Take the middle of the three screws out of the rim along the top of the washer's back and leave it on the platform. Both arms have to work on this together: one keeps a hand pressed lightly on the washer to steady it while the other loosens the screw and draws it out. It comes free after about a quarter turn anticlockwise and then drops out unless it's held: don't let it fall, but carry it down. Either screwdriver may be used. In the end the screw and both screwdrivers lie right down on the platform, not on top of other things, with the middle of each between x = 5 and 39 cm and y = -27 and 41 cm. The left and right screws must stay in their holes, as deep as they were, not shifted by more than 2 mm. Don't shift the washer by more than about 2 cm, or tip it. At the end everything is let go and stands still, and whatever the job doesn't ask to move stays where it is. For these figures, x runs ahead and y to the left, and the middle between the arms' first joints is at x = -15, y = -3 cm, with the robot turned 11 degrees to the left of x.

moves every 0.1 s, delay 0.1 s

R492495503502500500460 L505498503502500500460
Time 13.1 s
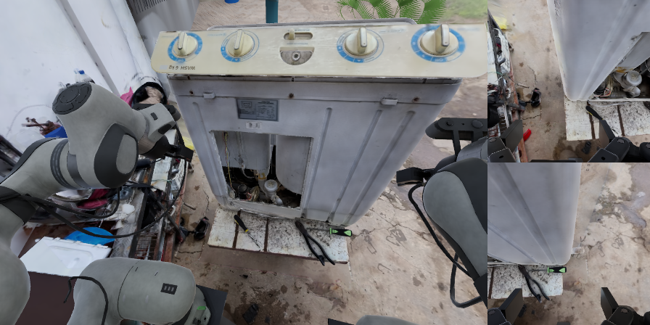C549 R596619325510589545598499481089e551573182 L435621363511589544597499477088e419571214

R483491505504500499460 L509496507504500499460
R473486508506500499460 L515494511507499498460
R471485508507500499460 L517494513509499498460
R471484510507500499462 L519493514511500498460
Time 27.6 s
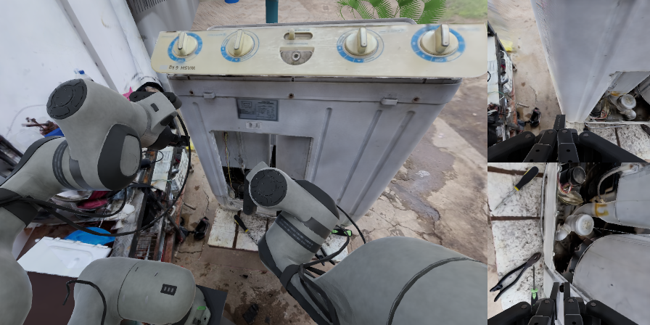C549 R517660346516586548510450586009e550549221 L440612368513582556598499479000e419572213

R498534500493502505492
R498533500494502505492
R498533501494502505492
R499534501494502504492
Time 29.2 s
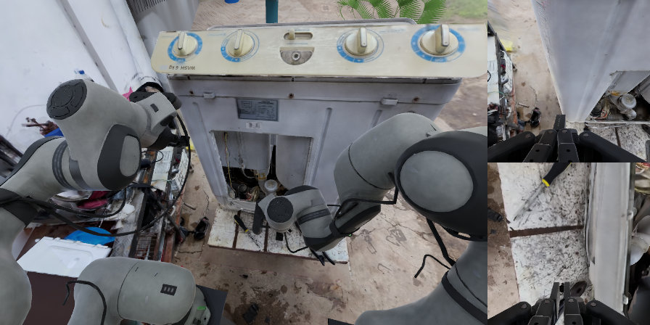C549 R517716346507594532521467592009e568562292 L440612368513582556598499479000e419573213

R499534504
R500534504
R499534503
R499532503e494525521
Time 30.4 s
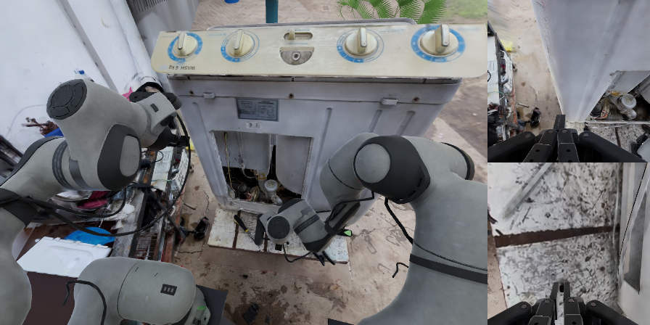C549 R517745347507594532521467592009e569585312 L440612368513582556598499479000e419573213

R499506501
R500508501
R500508502
R499504502
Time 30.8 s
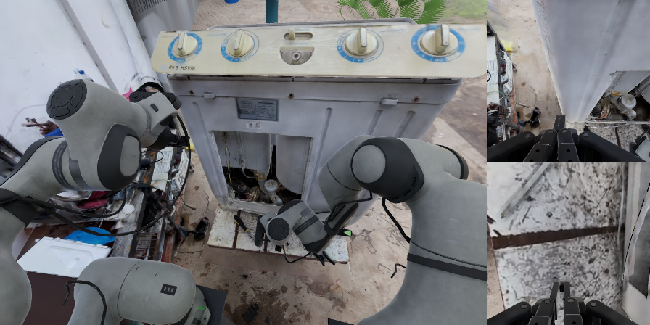C549 R517748347507594532521467592009e569587314 L440612368513582556598499479000e419573213

R499501501
hold
hold
hold
R500499501501500499518
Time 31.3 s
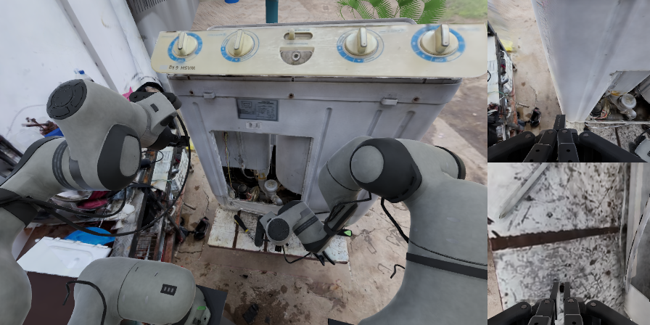C549 R517748347507594532520467592009e569588314 L440612368513582556598499479000e419573213

R500499501501500499518
R499497500500500500517
R500496499500500500508
R500487497
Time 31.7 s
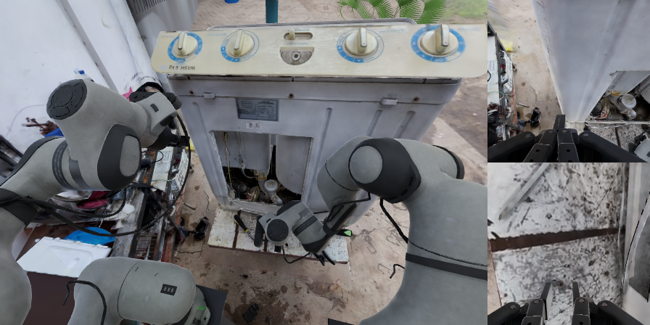C549 R517747347507594533520466592026e568586313 L440612368513582556598499479000e419573213

R500479494
R498466491
R499460490
R499462490
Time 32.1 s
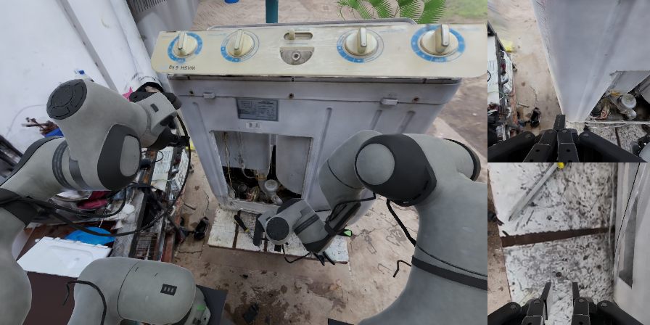C549 R516736345507594534520466592026e567577307 L440612368513582556598499479000e419573213

R500467491
R500484495
R501495498
R500503500
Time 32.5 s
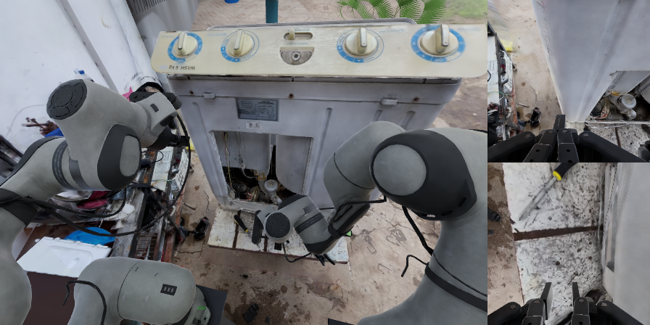C549 R516727342507594534520466592026e566568300 L440612368513582556598499479000e419573213

hold
hold
hold
hold
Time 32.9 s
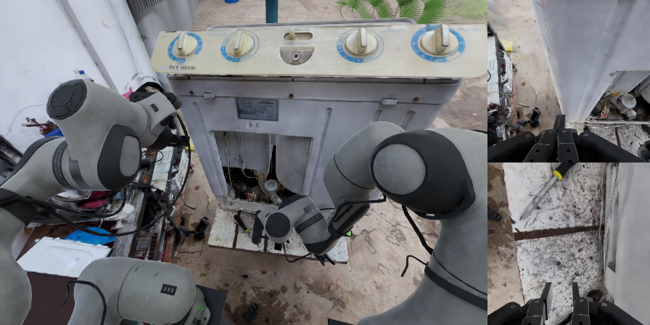C549 R516728342507594533520466592026e567569300 L440612368513582556598499479000e419573213

hold
hold
hold
hold
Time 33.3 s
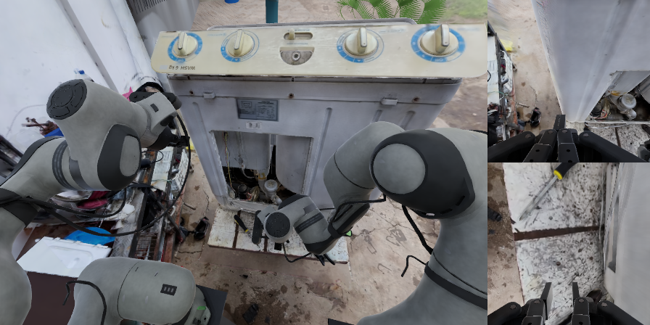C549 R516728342507594533520466592026e567569301 L440612368513582556598499479000e419573213

hold
hold
hold
hold
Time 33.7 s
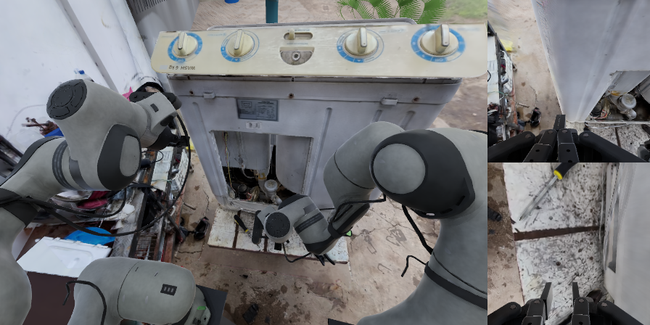C549 R516728342507594533520466592026e567569301 L440612368513582556598499479000e419573213

hold
hold
hold
hold
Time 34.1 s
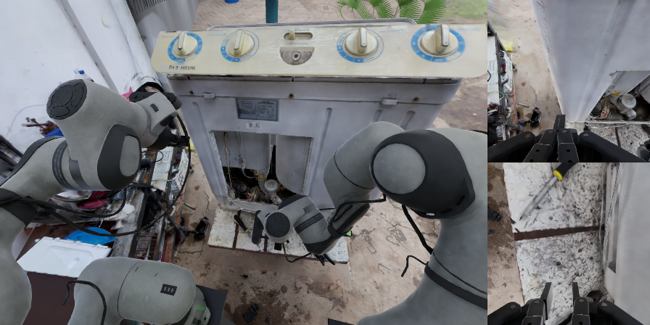C549 R516728342507594533520466592026e567569301 L440612368513582556598499479000e419573213

done
